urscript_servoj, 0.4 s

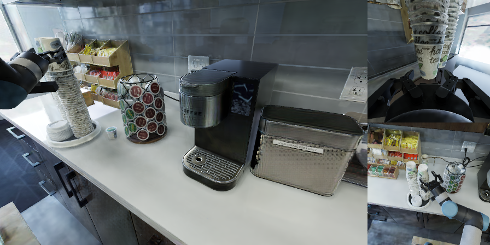R joints -193 -116 119 -28 34 21, 439 246 393, 68 69 24, -71 70 0, 85. Camera 169 -544 457, 71 52 -48, 58 -81 -3
servoj([-3.3689, -2.0310, 2.0780, -0.4956, 0.6003, 0.3743])
rq_move(0)

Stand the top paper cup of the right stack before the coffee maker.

servoj([-3.2844, -1.9494, 2.0122, -0.4628, 0.6790, 0.3150])
